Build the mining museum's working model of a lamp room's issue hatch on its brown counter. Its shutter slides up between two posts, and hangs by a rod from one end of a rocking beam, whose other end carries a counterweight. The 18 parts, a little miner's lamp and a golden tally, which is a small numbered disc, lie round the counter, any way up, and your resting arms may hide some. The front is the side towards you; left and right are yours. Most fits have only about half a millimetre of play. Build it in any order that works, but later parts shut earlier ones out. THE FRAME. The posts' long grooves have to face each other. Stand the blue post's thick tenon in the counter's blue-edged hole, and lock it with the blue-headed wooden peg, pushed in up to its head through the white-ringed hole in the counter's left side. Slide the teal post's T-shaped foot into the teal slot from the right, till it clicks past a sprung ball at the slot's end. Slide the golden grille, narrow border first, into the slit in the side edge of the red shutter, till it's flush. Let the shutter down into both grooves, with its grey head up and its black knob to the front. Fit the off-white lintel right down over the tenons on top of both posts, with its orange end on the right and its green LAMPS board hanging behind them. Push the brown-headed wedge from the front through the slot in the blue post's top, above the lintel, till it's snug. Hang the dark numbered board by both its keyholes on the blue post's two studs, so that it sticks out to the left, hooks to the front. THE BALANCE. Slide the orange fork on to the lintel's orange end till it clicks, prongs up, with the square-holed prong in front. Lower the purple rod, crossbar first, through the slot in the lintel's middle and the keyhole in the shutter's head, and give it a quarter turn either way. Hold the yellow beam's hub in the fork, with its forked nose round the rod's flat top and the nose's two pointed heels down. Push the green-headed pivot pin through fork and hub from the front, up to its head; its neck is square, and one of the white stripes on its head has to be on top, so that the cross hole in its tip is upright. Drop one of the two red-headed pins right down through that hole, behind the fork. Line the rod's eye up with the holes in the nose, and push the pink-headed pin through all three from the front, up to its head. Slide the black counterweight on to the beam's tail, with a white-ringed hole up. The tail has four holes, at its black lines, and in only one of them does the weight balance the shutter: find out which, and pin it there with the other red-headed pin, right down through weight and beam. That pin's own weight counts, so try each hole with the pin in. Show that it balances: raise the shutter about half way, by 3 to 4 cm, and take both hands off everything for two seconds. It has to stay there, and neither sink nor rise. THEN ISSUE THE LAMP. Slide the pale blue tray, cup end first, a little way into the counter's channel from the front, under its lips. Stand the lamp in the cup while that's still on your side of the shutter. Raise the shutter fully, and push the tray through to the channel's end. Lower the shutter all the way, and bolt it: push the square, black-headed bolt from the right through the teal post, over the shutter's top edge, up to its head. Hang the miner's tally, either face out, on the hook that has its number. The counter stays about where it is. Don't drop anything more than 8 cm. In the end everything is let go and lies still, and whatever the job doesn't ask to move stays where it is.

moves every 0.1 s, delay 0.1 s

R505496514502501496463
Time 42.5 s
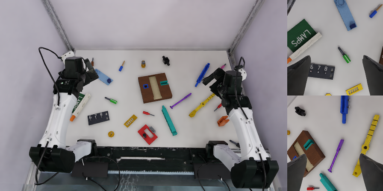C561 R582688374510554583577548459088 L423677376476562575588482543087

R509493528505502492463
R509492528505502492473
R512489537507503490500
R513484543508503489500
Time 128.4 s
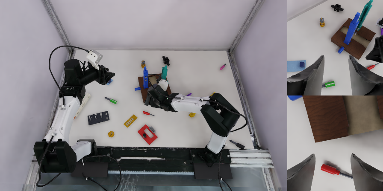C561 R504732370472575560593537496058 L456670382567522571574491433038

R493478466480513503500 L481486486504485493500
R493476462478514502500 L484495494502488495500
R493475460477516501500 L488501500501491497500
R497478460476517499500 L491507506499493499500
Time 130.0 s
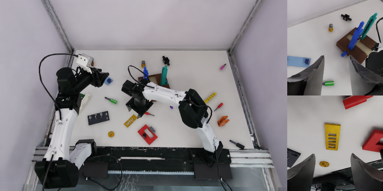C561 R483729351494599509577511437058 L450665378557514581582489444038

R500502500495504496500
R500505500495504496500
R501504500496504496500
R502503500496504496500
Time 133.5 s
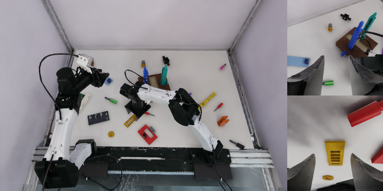C561 R481741352499600503573503432058 L450665378557514581582489444038

R503508497
R503507497
R503506497
R502504499
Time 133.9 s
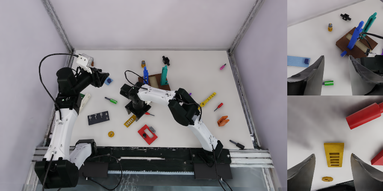C561 R481742352499600502573502432058 L450665378557514581582489444038

R501502500
hold
hold
hold
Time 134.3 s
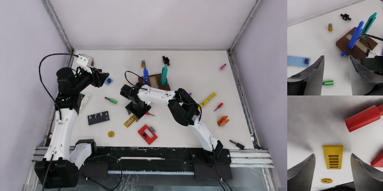C561 R482743352499600503573502432058 L450665378557514581582489444038

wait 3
R500501500
R499503500
R499503500
R499504500
R499504500
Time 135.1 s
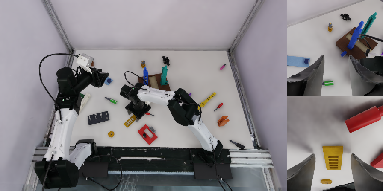C561 R482744352500600503573502432058 L450665378557514581582489444038

R499504500
R499505500
R500505500
R500506500
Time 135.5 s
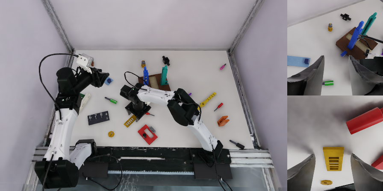C561 R482744352500600503574503432058 L450665378557514581582489444038

R500505500
R500504500
R500500500
hold
R500499500
R500498500
R500497500
R500496501
R499495501
R499494502
R499494502
R498494502
R498493502
R498493502500500501460
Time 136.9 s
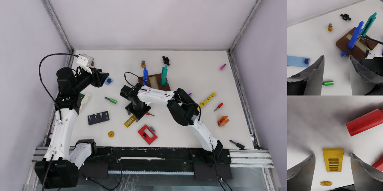C561 R482745352500600503574502432058 L450665378557514581582489444038

R498494502500500501460
R498494502501500501460
R498496501501500501470
R499497501500500501470
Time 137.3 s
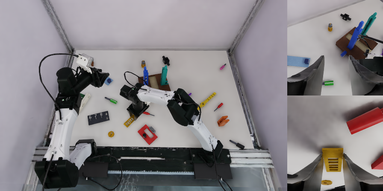C561 R482744352500600503574502433031 L450665378557514581582489444038

R499497501500500501470
R499497501
R498497500
R499498500
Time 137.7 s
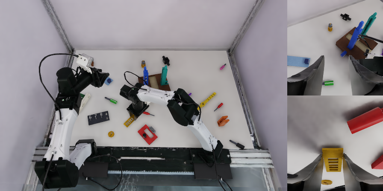C561 R481744352499600504574503433031 L450665378557514581582489444038

R499498500
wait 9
R502489499499499499490
R504478498499497499490
R507467504501493501490
R511460509503489504490
R525466511503487504490
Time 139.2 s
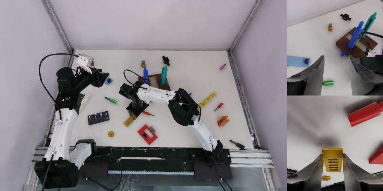C561 R482739352499600503578502437031 L450665378557514581582489444038

R537473513502487503490
R548486511501488501490
R551498506500488499490
R549504502500487499490
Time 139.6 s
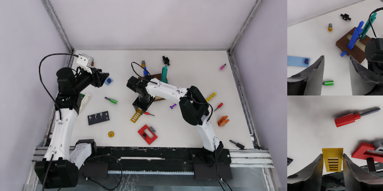C561 R495731355497600504584504445031 L450665378557514581582489444038

R545503501500486500490
R543502501501486501490
R544502500502487502490
R544503498502487502490
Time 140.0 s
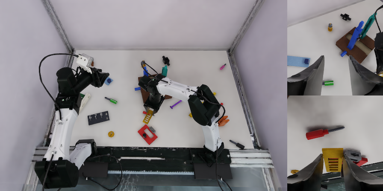C561 R508732354499600502589502454031 L450665378557514581582489444038

R544505495502487502490
R543506494502487502490
R542508492501488501490
R541510491501490501490
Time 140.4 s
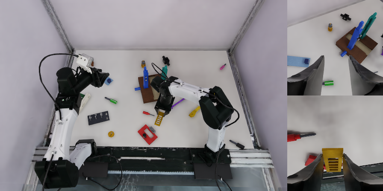C561 R522733351498600502593503464031 L450665378557514581582489444038

R537511491502491501490
R533511491502493501490
R523509494502495502490
R516511497501496501490
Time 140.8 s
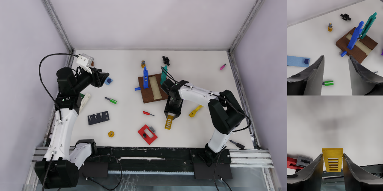C561 R535735347498600502596503472031 L450665378557514581582489444038

R511514497
R510517496
R510516495
R508513497
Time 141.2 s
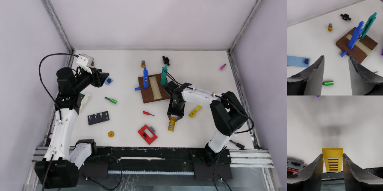C561 R537737346498600502597503474031 L450665378557514581582489444038

R506511499500501500490
R504511499
R504512498499501500490
R505514496
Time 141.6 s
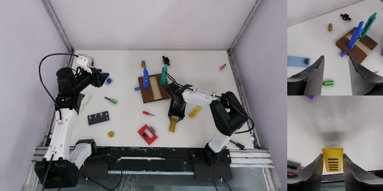C561 R538739345497600503597503475031 L450665378557514581582489444038

R505512496
R505511497
R505509497
R505509497
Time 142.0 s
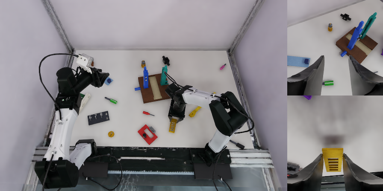C561 R538740345497600503597504475031 L450665378557514581582489444038

R505509497
R504508497
R504507498
R502505499
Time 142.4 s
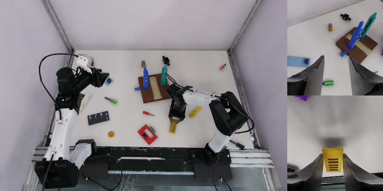C561 R539741345497600502597503474031 L450665378557514581582489444038

R501504499
R501503499
R501503498
R501501498
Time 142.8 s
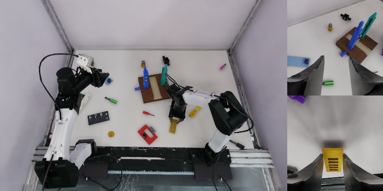C561 R539742344497600502596503474031 L450665378557514581582489444038

hold
hold
hold
R500499500500500500523
R500498500500500500523
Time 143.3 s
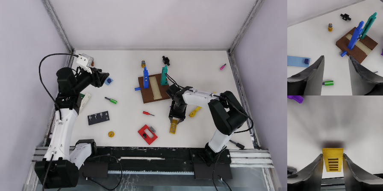C561 R540742344498600501596503474031 L450665378557514581582489444038

R500498500500500500522
hold
hold
hold
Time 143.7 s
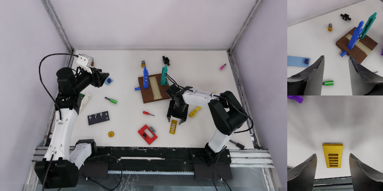C561 R539742344497600501596503474053 L450665378557514581582489444038

hold
R499499501
R499499502
R499499502
R499499502
R499499502
R499499502
R499499501
R499499501
R499499501
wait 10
R503491494497500498500
R507483488494499496500
R504470489493498499500
R500461491493496502500
R500468494488497505500
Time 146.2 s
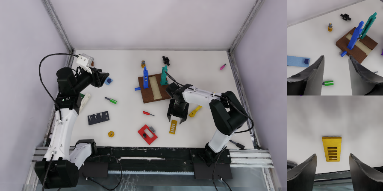C561 R539738344499600498597501474053 L450665378557514581582489444038

R502479497483498505500
R506494497482499503505
R506504495483499501505
R505508493486499501500
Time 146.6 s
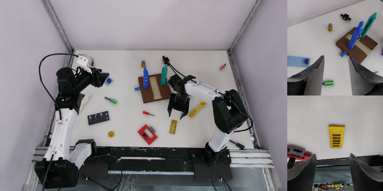C561 R539730347493599490597504475056 L450665378557514581582489444038

R503505496489500501500
R503504501490501501500
R502505501491501501500
R502505497493500500500
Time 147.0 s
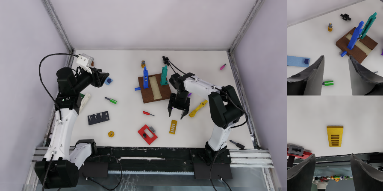C561 R540731348491598481596503474058 L450665378557514581582489444038

R502504494494500500500
R502502493495500500500
R502503493495500500500
R502503494496500499500
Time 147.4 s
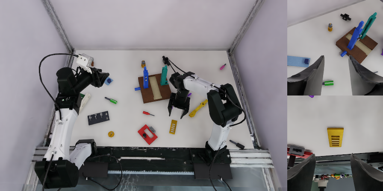C561 R540732348491598480596503474058 L450665378557514581582489444038

R502503495496500499500
R502503496497500499500
R501501498
R501500499
